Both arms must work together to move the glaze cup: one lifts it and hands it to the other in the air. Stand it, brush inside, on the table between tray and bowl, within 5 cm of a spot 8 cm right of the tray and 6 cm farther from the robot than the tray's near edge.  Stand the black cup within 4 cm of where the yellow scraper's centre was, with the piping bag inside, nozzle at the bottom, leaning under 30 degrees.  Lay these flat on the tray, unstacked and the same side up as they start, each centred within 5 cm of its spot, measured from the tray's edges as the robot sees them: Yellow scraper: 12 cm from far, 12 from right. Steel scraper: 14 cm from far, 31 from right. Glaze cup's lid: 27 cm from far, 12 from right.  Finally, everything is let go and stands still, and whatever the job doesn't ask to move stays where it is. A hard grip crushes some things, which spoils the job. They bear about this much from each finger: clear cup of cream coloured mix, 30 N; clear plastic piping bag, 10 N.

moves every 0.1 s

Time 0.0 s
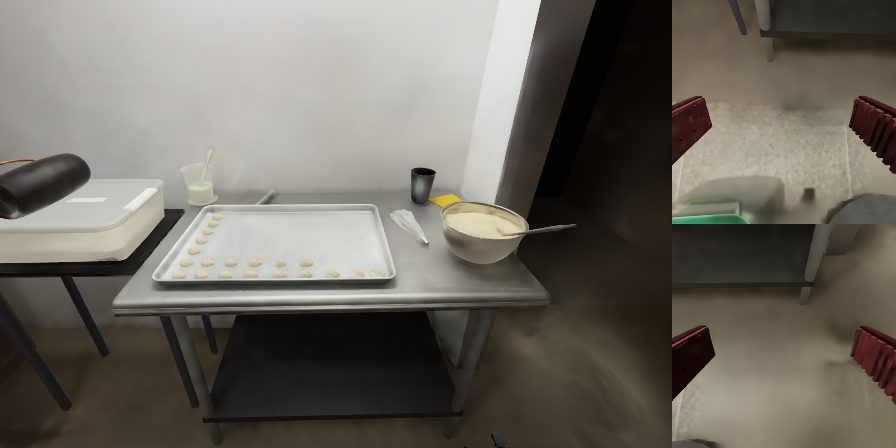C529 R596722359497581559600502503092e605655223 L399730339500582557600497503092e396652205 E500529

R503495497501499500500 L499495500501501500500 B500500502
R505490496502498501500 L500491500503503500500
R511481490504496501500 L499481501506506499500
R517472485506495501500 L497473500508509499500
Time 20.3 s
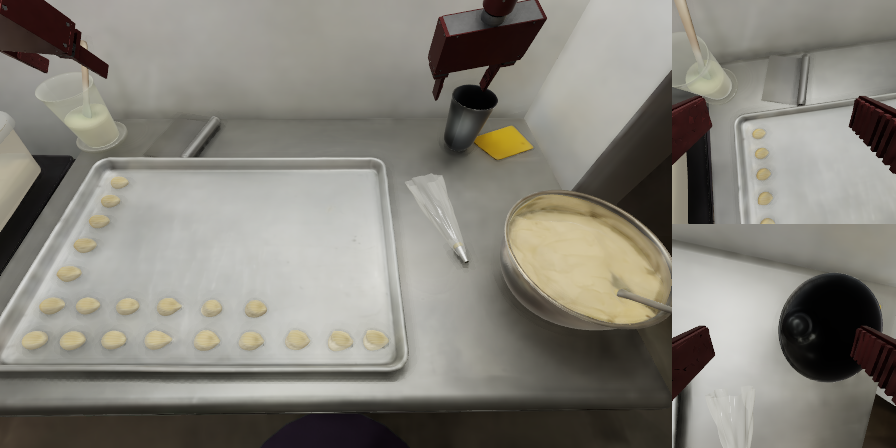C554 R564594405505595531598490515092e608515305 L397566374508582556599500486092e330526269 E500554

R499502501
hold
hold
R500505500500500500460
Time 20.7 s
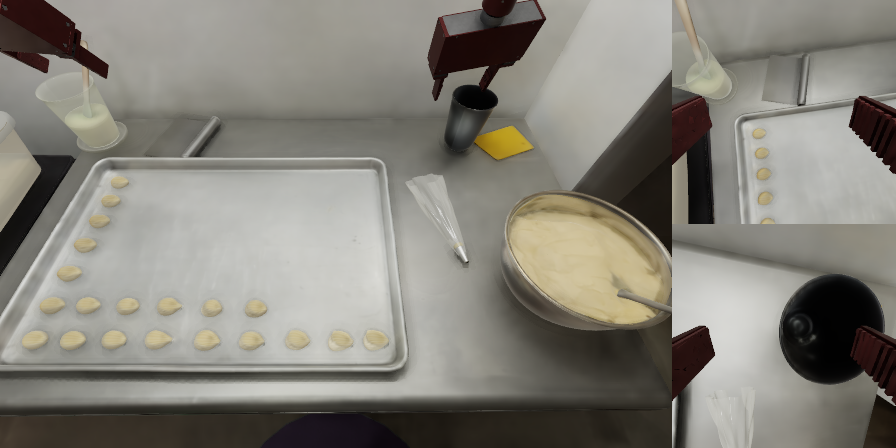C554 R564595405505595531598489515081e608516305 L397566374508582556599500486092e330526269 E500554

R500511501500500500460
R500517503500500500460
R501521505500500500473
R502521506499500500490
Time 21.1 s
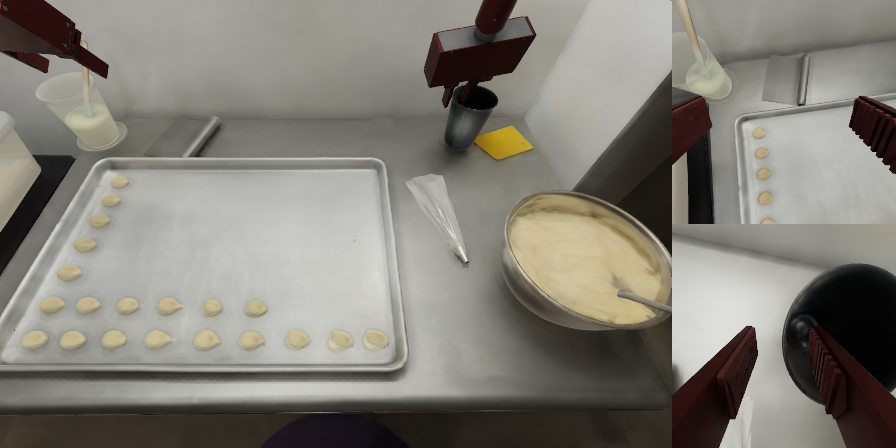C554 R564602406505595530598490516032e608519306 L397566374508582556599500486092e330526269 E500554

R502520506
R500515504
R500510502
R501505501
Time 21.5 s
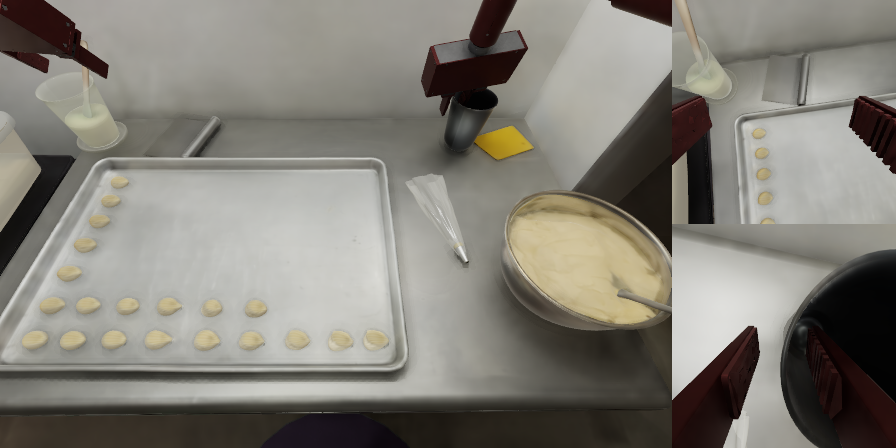C554 R564608407505595530598490516030e607523308 L397566374508582556599500486092e330526269 E500554

hold
hold
hold
R500500500500500500475
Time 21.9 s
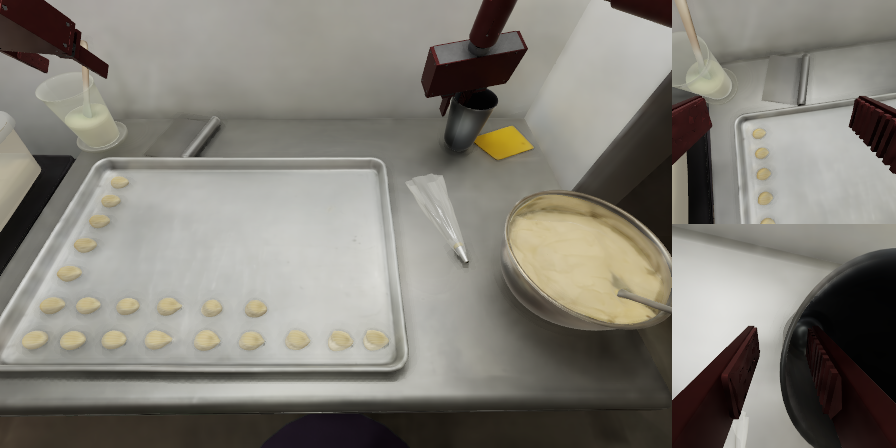C554 R564608407505595530598490516021e607523308 L397566374508582556599500486092e330526269 E500554

R500500500500500500475
R500500500500500500494
hold
hold
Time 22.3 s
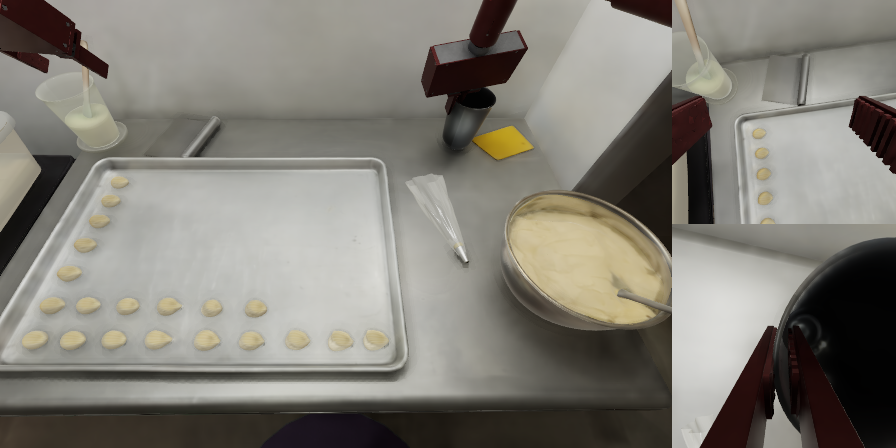C554 R564608408505595530598490516006e606523308 L397566374508582556599500486092e330526269 E500554

hold
R500500500500500500505
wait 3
R499494500
R498488500
R490483501
R483479501
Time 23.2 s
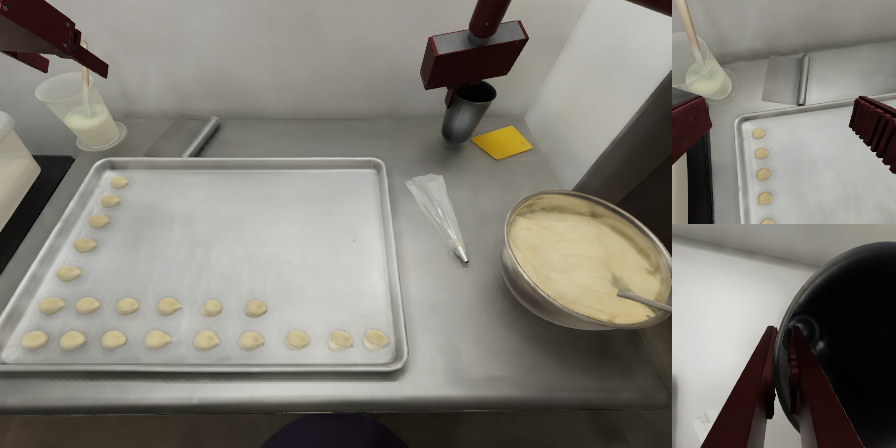C554 R562603408506595530598489515005e603522308 L397566374508582556599500486092e330526269 E500554

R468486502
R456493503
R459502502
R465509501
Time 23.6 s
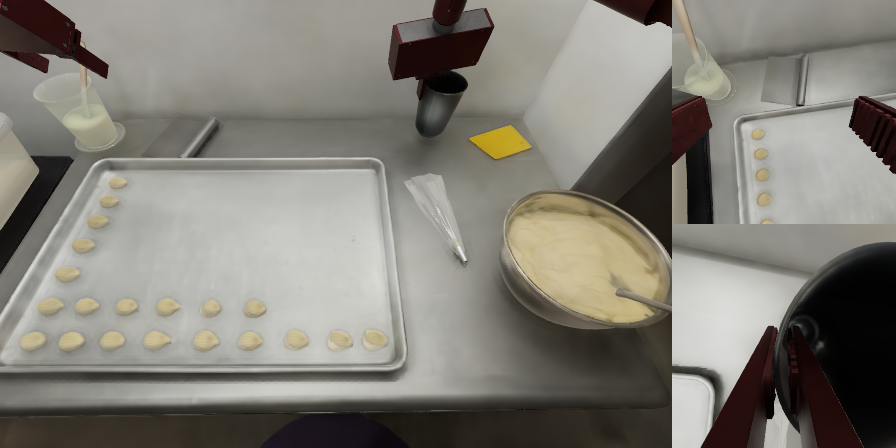C554 R545600409505595530598490516005e590523309 L397566374508582556599500486092e330526269 E500554

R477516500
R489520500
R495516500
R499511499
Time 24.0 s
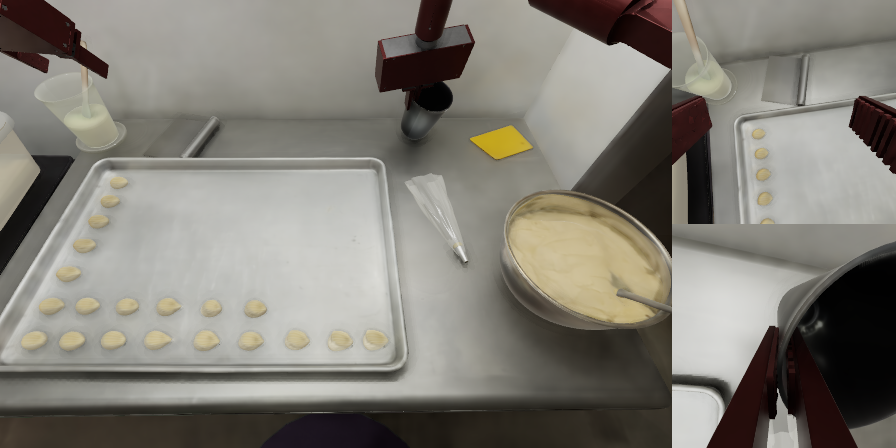C554 R541606409505595530598490516004e585527310 L397566374508582556599500486092e330526269 E500554

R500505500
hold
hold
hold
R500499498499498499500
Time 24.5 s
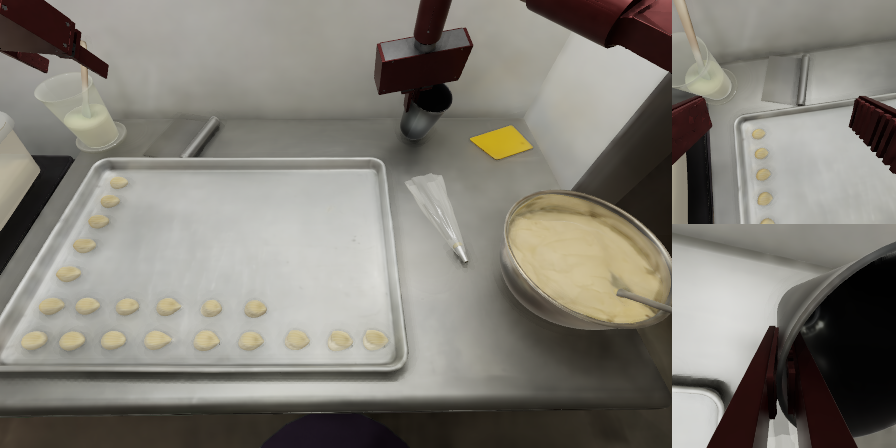C554 R541607409505595530598489517004e585528310 L397566374508582556599500486092e330526269 E500554

R500499496498495498500
R501497491495489496500
R502496487493484495500
R502498485492482495500
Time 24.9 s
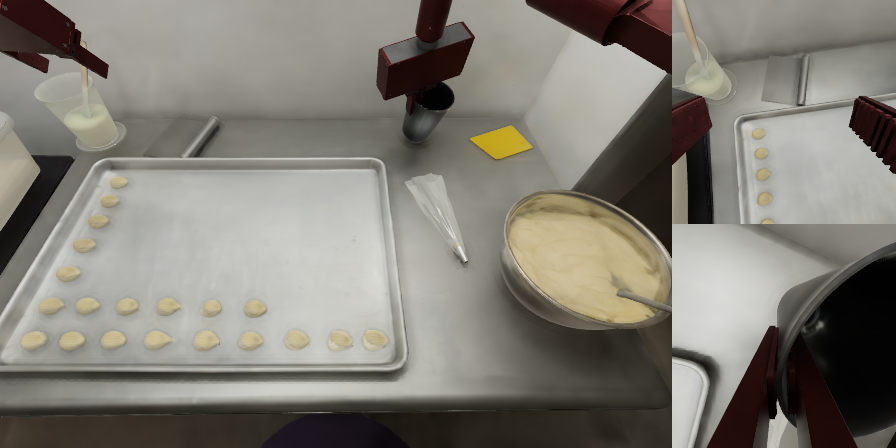C554 R542606405507597523592485536004e584528310 L397566374508582556599500486092e330526269 E500554

R502498483492481494500
R502500483492482494500
R502501484492483495500
R501502487494487496500
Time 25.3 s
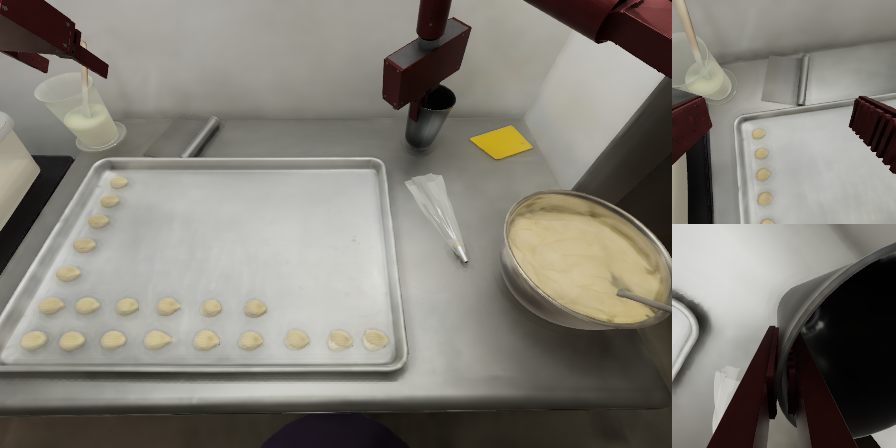C554 R543606398510599514578484561004e582528310 L397566374508582556599500486092e330526269 E500554

R501503489495490497500
R501505492497494498500
R501507495499497499500
R501505498
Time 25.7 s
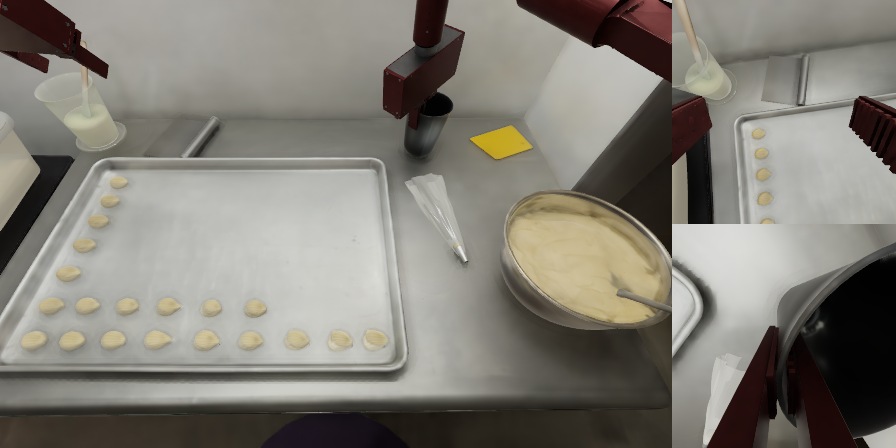C554 R542608394511599511572485568004e582528310 L397566374508582556599500486092e330526269 E500554

hold
hold
hold
R500500500500500500530
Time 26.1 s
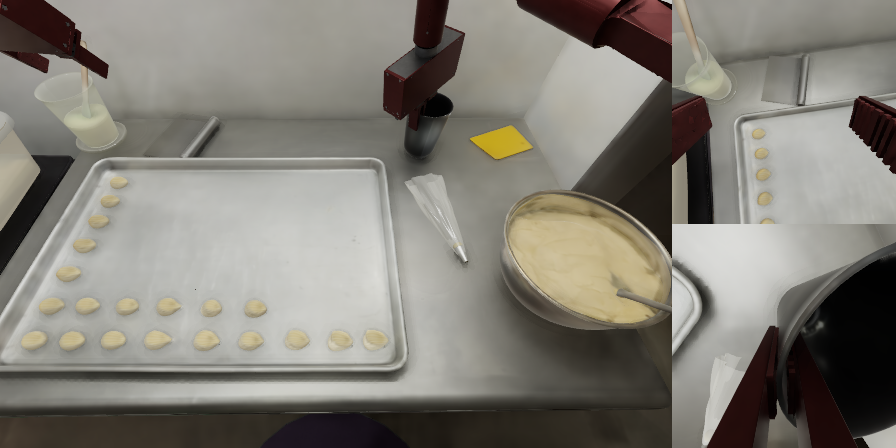C554 R542608394511599511572485568013e582528310 L397566374508582556599500486092e330526269 E500554

R500500500500500500530
R500500500500500500511
hold
hold
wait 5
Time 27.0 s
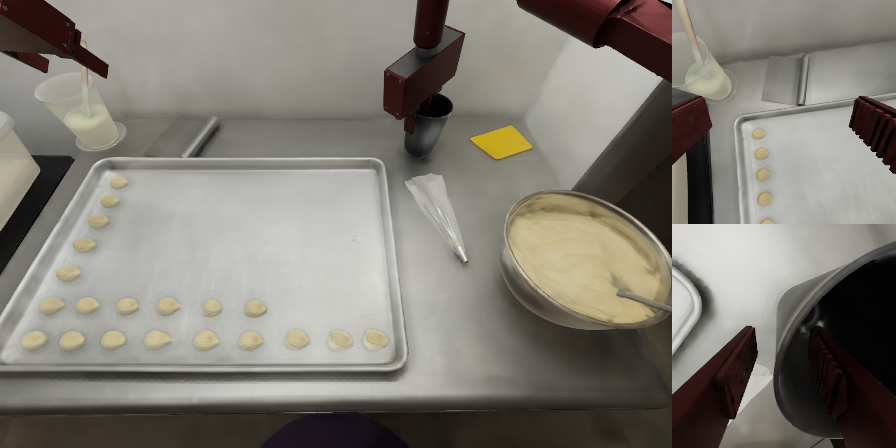C554 R542608394511599511572485568033e583528310 L397566374508582556599500486092e330526269 E500554

R499492499500500500540
R498484498500500500540
R501471498502504500536
R504461498503508500518
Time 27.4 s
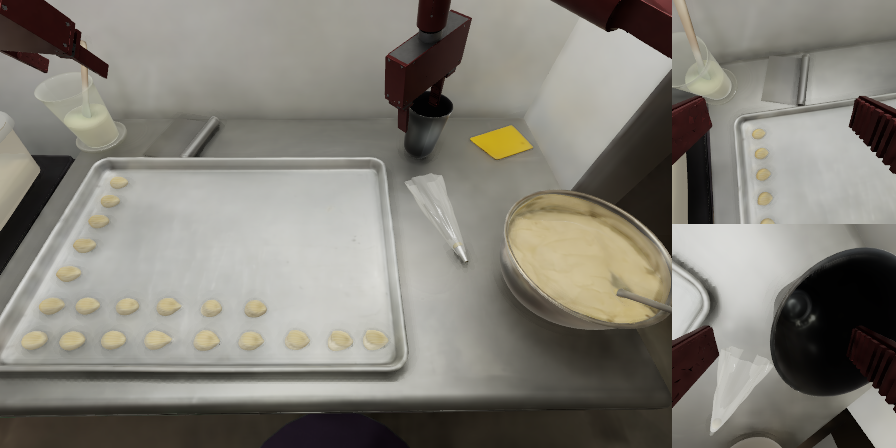C554 R543602394512599512574484566087e583525309 L397566374508582556599500486092e330526269 E500554

R516467501506516501505
R528477505510524502500
R540487509512528502500
R548494511512530501500
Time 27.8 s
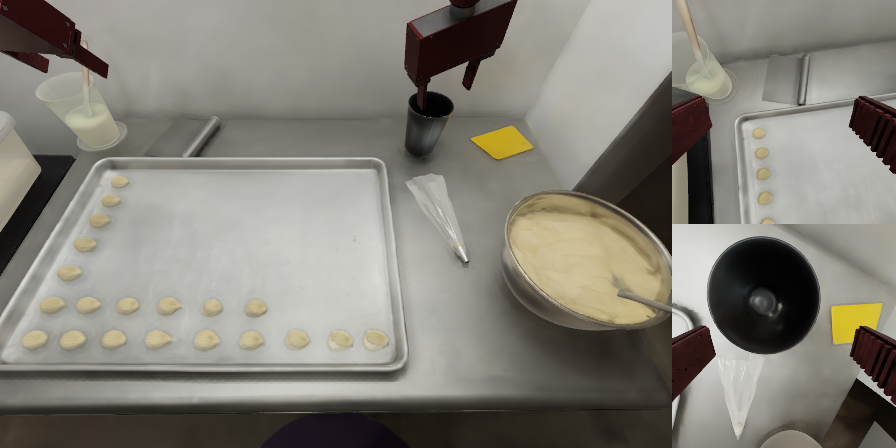C554 R556591396516596521593479528091e596515306 L397566374508582556599500486092e330526269 E500554

R551498512512530501500
R552501512512530501500
R549506511512531501500
R546511511513531501500
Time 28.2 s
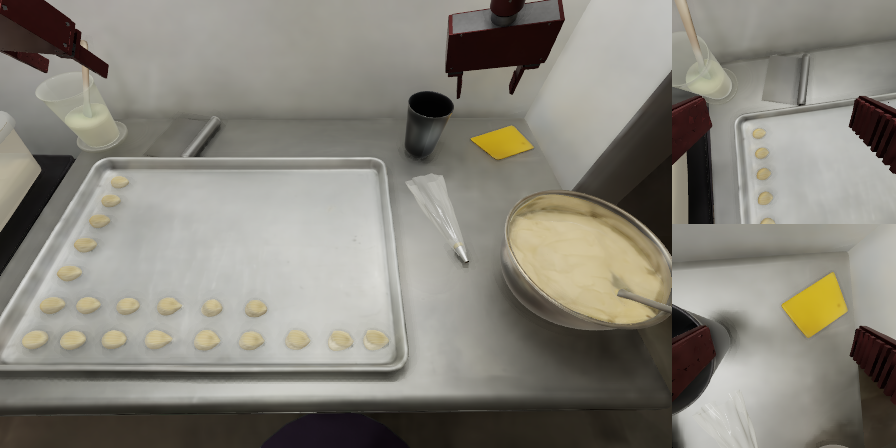C554 R577593401527592529595480477091e606513304 L397566374508582556599500486092e330526269 E500554

R540519510513530501500
R537525509512531501500
R531534507512531502500
R526540507512530501500
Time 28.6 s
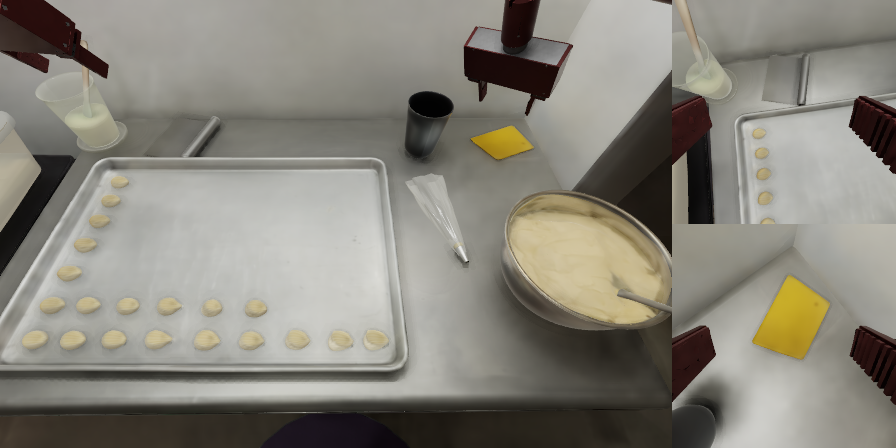C554 R593604405539587531573491432091e608518306 L397566374508582556599500486092e330526269 E500554

R522543506511528501500
R518543505510527501500
R515538504508521501500
R512533504506515501500
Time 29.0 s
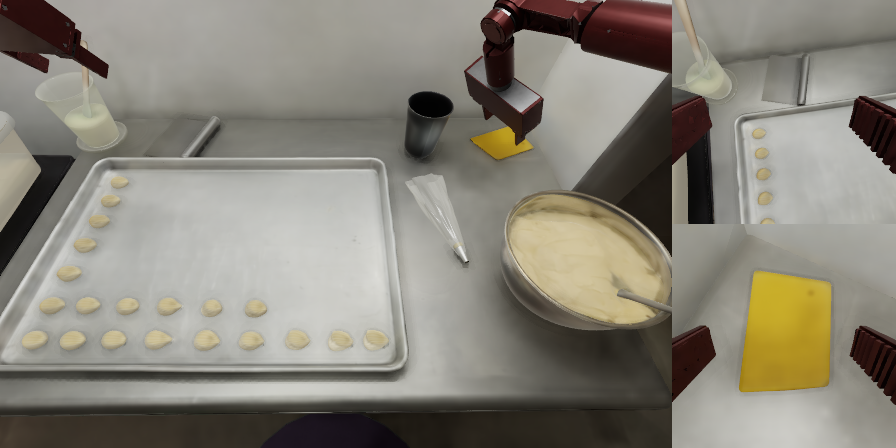C554 R600621407549583527544504410091e604529310 L397566374508582556599500486092e330526269 E500554

R510523503503508500500
R507513503
R503507501
hold
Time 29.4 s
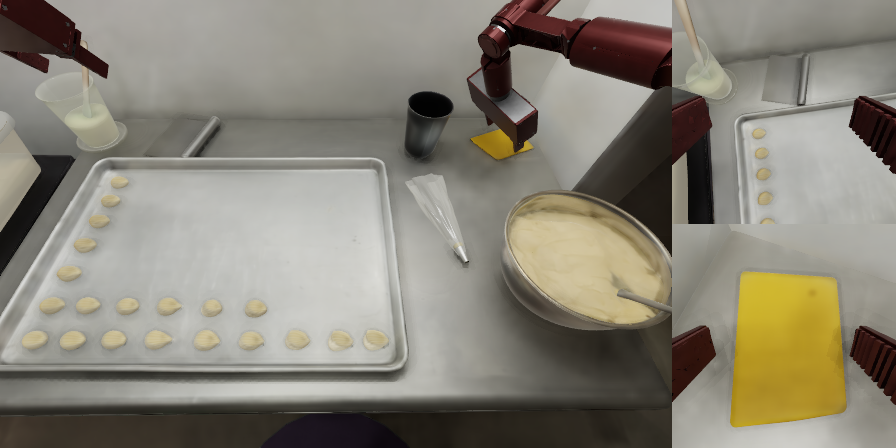C554 R603626408550583526539505408091e603533311 L397566374508582556599500486092e330526269 E500554

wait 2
R500501500
R500502499
R500503499
R500503499
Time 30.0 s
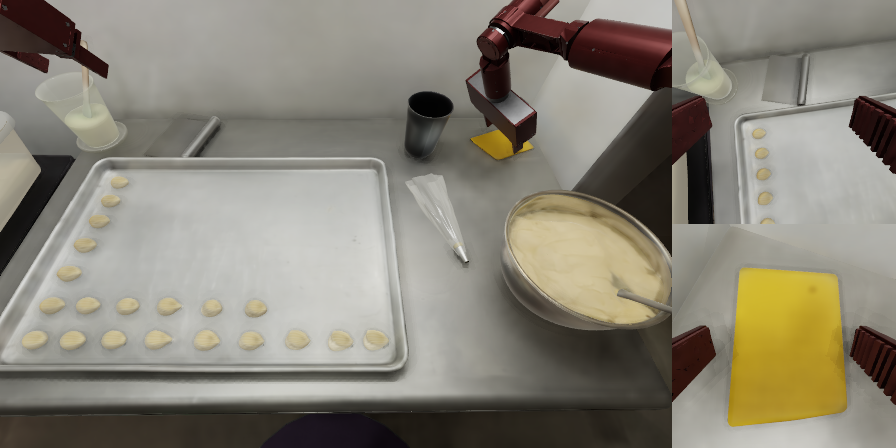C554 R603626408550583526540505408091e603533312 L397566374508582556599500486092e330526269 E500554

R501503499
R500503499
R500503499
R500503498
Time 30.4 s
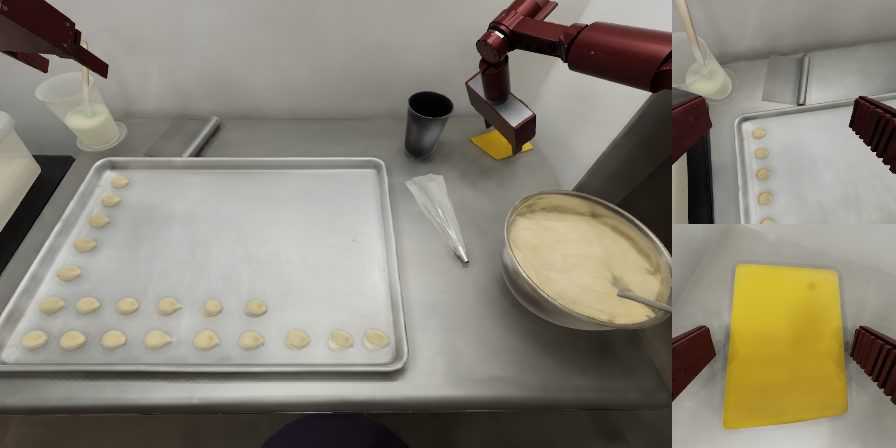C554 R603628408550583526540505408091e603533312 L397566374508582556599500486092e330526269 E500554

R500503498
R500503499
R500502499
R500502500
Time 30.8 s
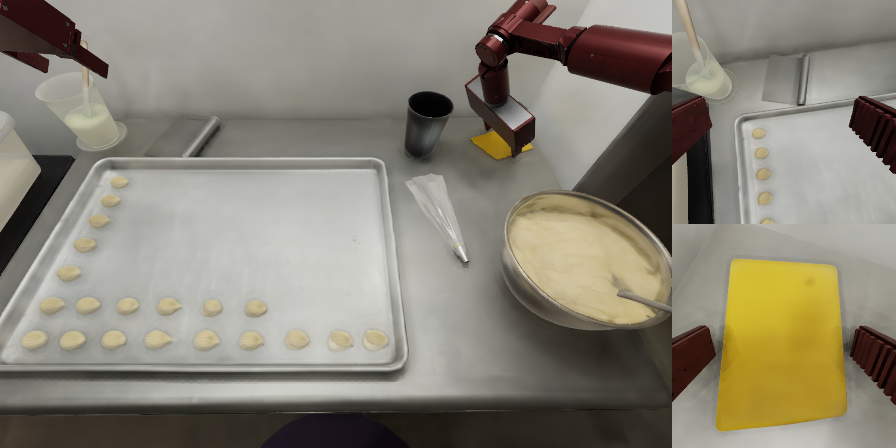C554 R603629407550583526540505408091e603533312 L397566374508582556599500486092e330526269 E500554

R501502500
R500503500
R500503500
R500503499
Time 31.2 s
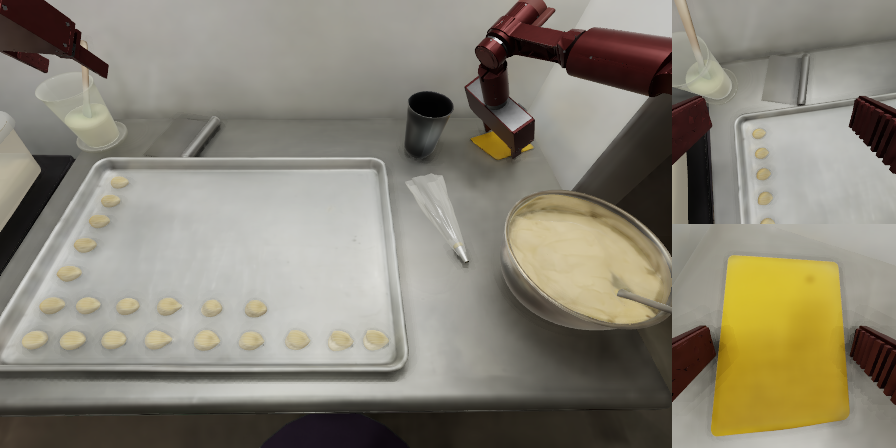C554 R603630407550583526540505408091e603534312 L397566374508582556599500486092e330526269 E500554

R500503500
R500500500
R500500500
R500500500
R500499500
hold
R499500500
R499500501
R499500502
R499500502
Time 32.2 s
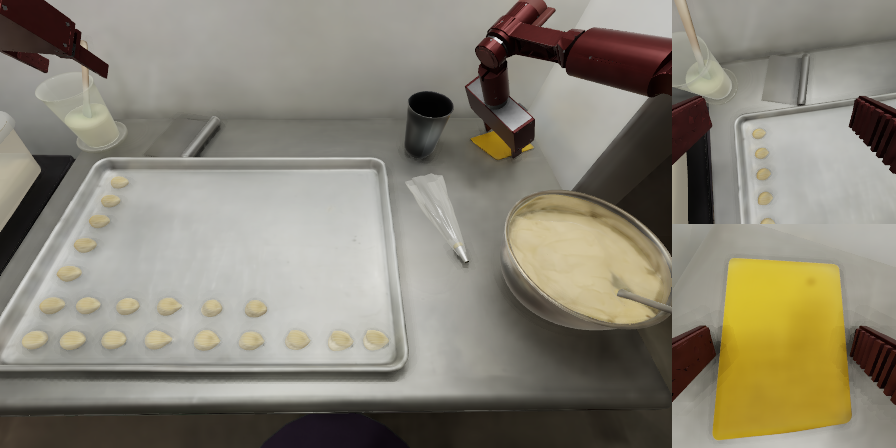C554 R603629407550582526540505408091e603535312 L397566374508582556599500486092e330526269 E500554

R499501502498501499500
R499502501497501499500
R498503501497500499500
R499502501497500499500
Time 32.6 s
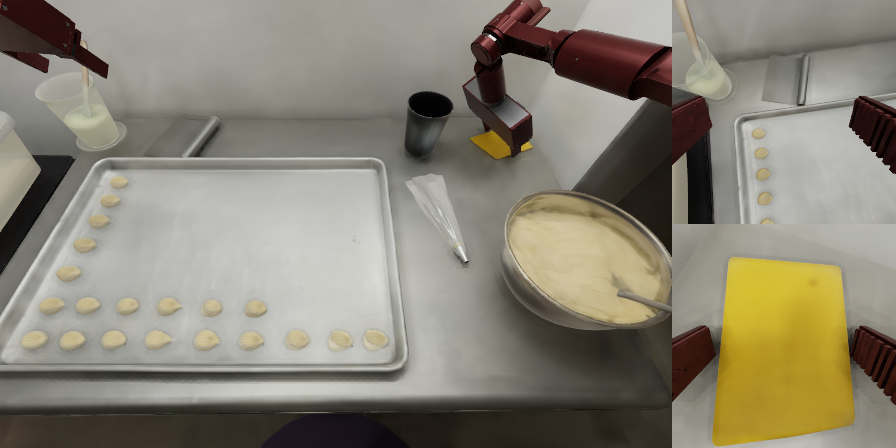C554 R603630408552582523539501408091e599537313 L397566374508582556599500486092e330526269 E500554

hold
hold
hold
hold
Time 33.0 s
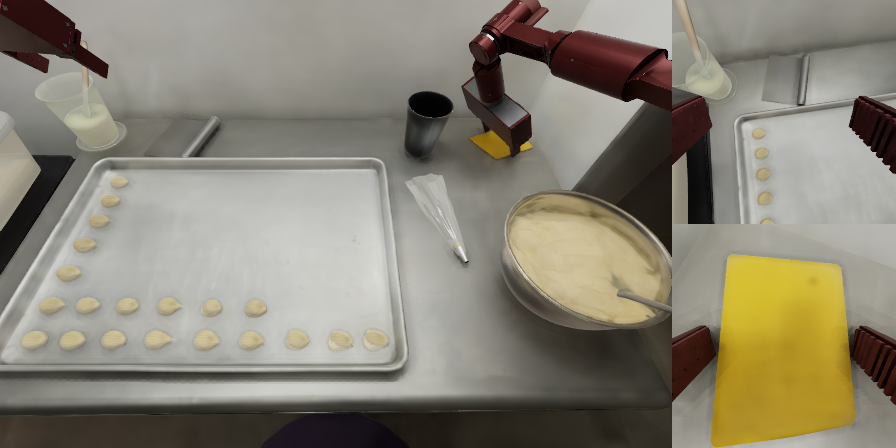C554 R603630408552582522539500408091e598538313 L397566374508582556599500486092e330526269 E500554

R499500500500500500490
R499500500500500500490
R500501500500500500493
R500500501500500500493
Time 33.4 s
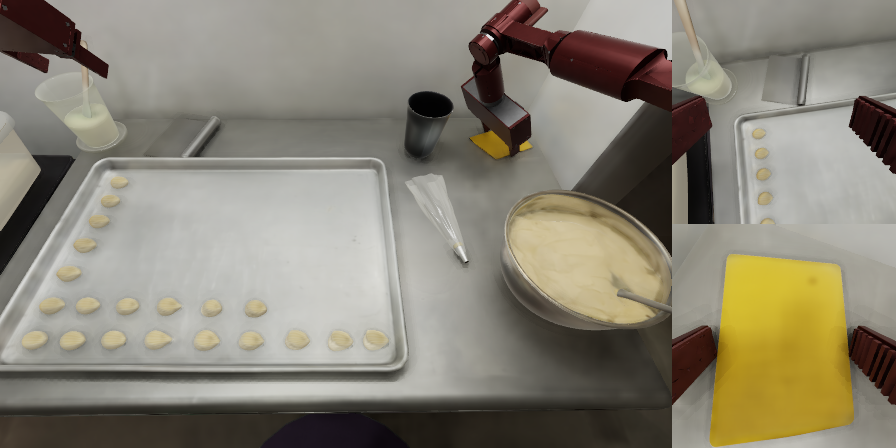C554 R603630409552582522539500408089e598538313 L397566374508582556599500486092e330526269 E500554

R500500500500500500493
hold
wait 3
R501495500
R502489499
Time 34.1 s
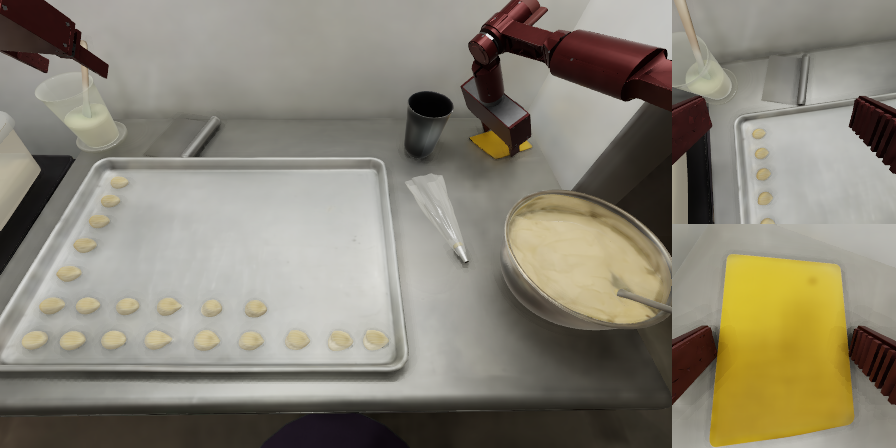C554 R603629408552583522539500408089e599537312 L397566374508582556599500486092e330526269 E500554

R497486485499496500490
R493484472500492500490
R486481457500488500490
R481479447500486499490
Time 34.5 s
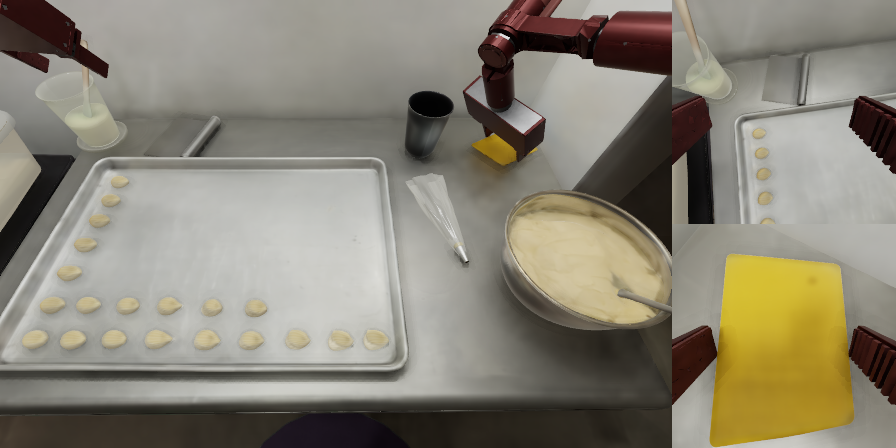C554 R597622393548583528551499414089e610522307 L397566374508582556599500486092e330526269 E500554

R471481450500486500490
R461484453500484500490
R453488458500484500490
R449491463500485500490
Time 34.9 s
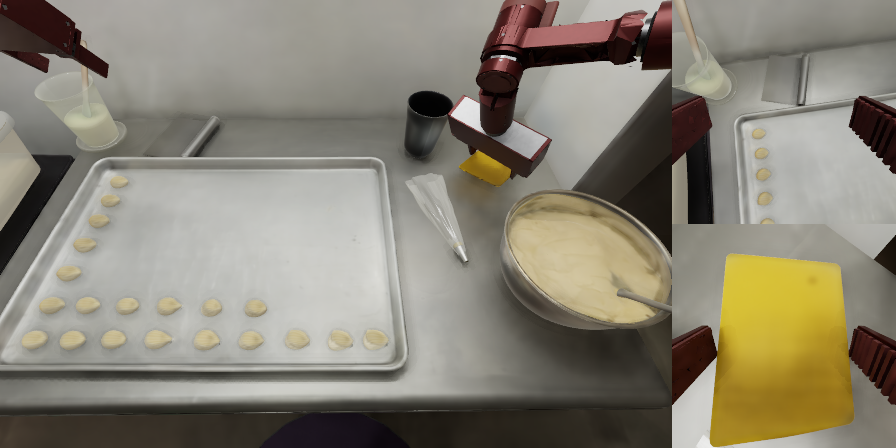C554 R580617374541583538569499428089e613508300 L397566374508582556599500486092e330526269 E500554

R446493467501485500490
R443494468501484500490
R443496470500485500490
R442497471500486500490
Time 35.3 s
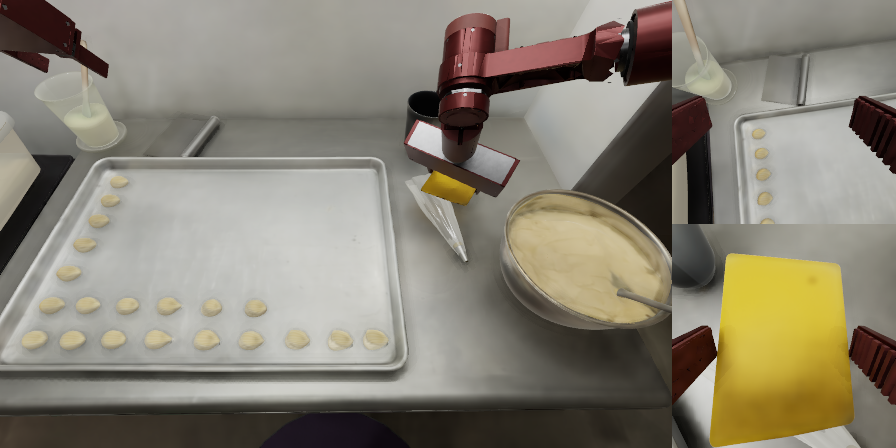C554 R556615360531583546583500445089e605504299 L397566374508582556599500486092e330526269 E500554

R441498472500485500490
R440499473500485500490
R439500476500485500490
R438501478500484499490
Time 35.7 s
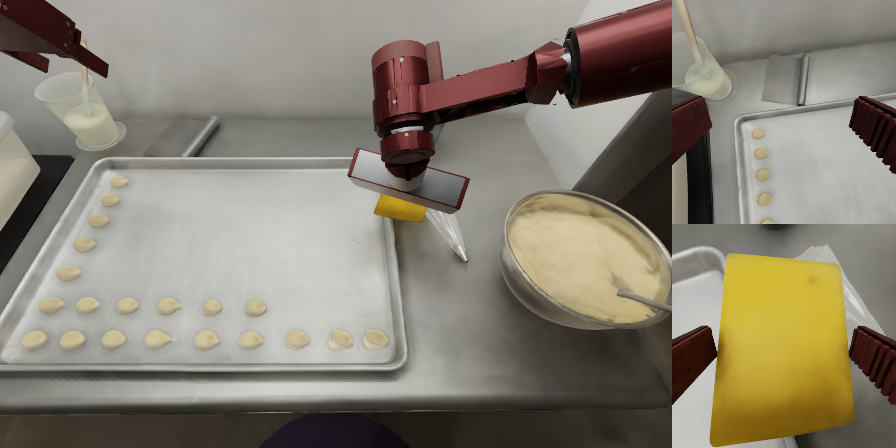C554 R530614349520583552594500465089e591503299 L397566374508582556599500486092e330526269 E500554

R439503483500484500490
R439506487500483500490
R450511502500485500490
R459515515500487500490e487528513
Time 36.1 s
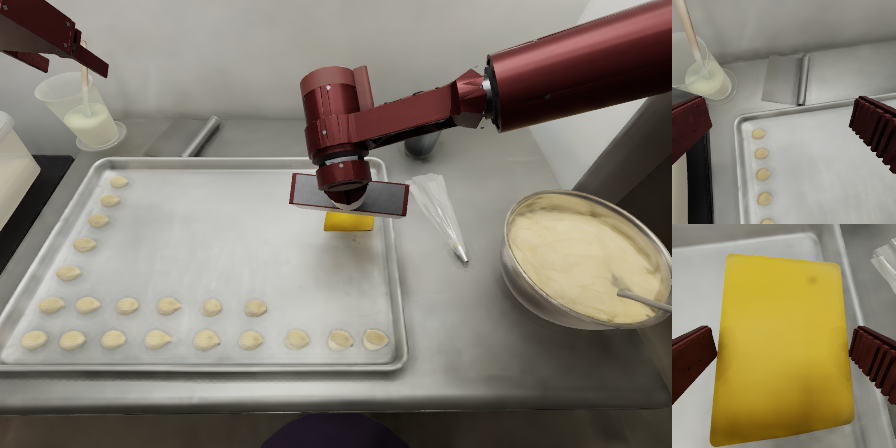C554 R507617346507583555599500487089e580507300 L397566374508582556599500486092e330526269 E500554

R472518524500490500490e495533516
R479520527500491500490
R487521518500494500490
R493519510
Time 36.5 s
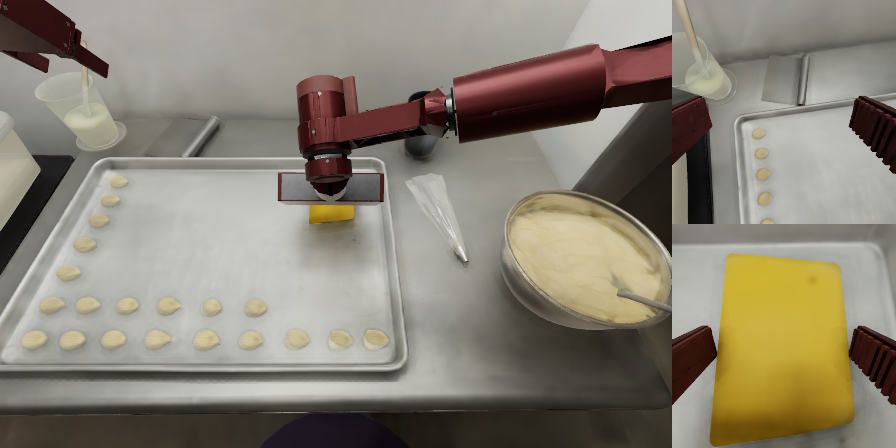C554 R498625357500583556600500499089e578519306 L397566374508582556599500486092e330526269 E500554

R497514504e502520508
R499511501e506519508
R500507499
hold
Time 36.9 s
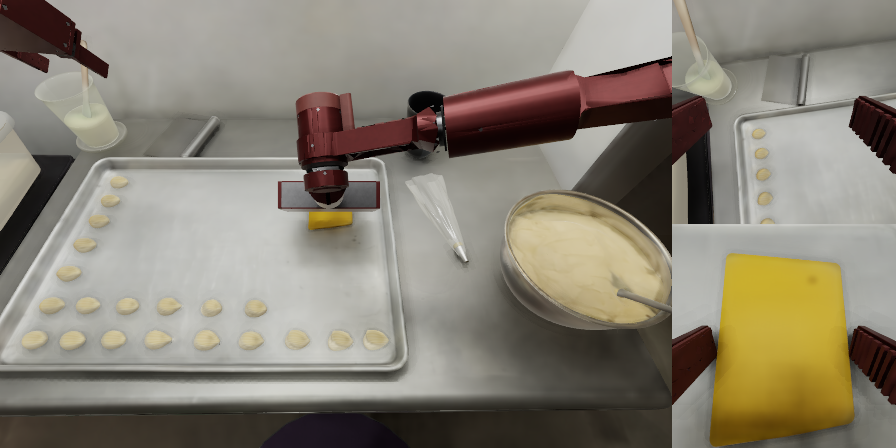C554 R497629357500583556600500500089e578525308 L397566374508582556599500486092e330526269 E500554

hold
hold
R500499501500500500514
hold
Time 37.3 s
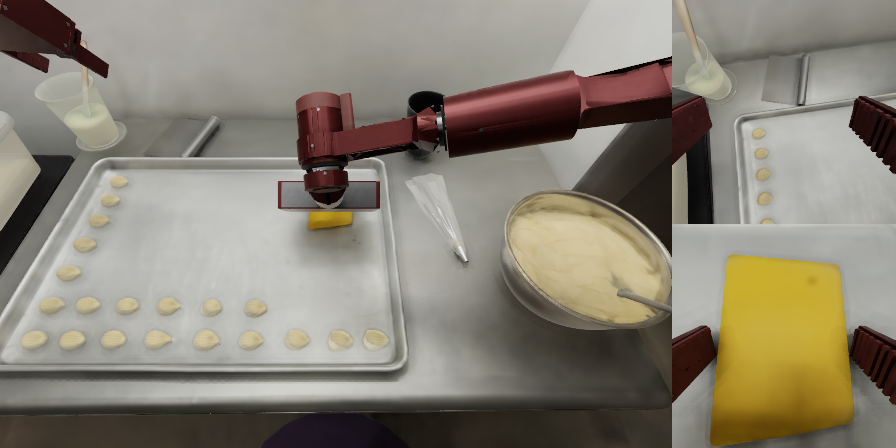C554 R497629357500583556600500500091e578525308 L397566374508582556599500486092e330526269 E500554

hold
hold
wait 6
R500492500
R500484500
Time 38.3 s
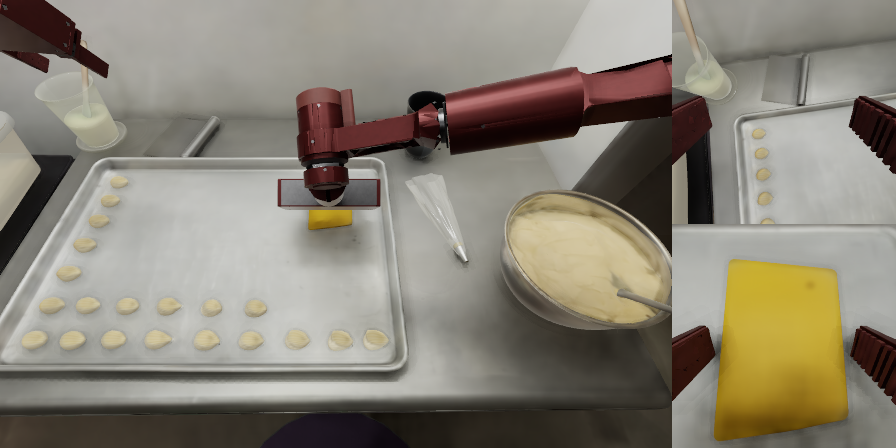C554 R497627357500583556600500500092e579523308 L397566374508582556599500486092e330526269 E500554

R503466502496494498500
R507451505493489495500e526483497
R512440510491487494500e528483496
R515435512488484493500
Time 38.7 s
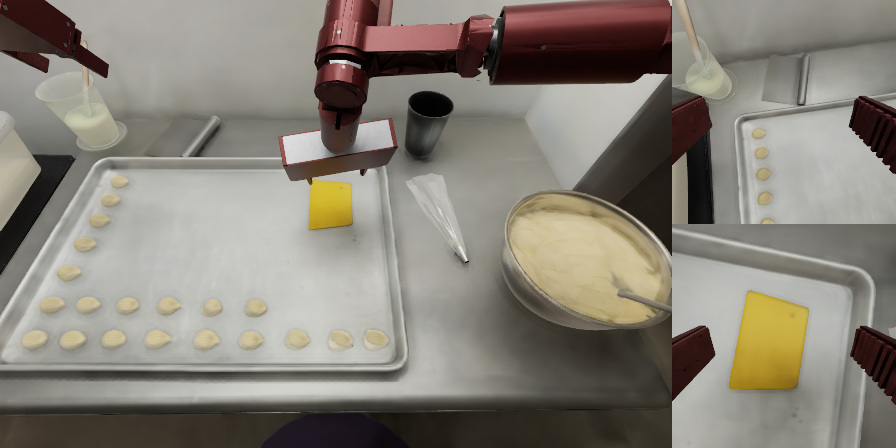C554 R501606360498589546598492520092e588517306 L397566374508582556599500486092e330526269 E500554

R528446523487483492500
R539460532487482491500
R548480536487483492500
R553495542488485492500
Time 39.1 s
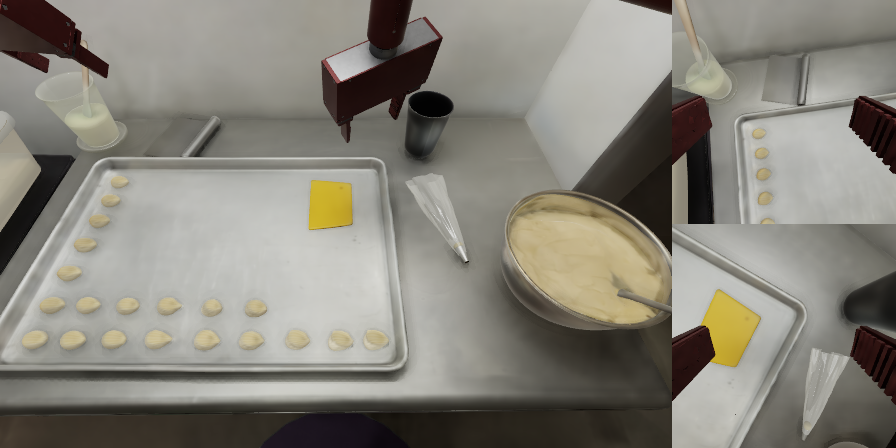C554 R515591372500595530588486546092e595516306 L397566374508582556599500486092e330526269 E500554

R551502541489486493500
R547505536490487494500
R538507529492489494500
R529507523494492495500
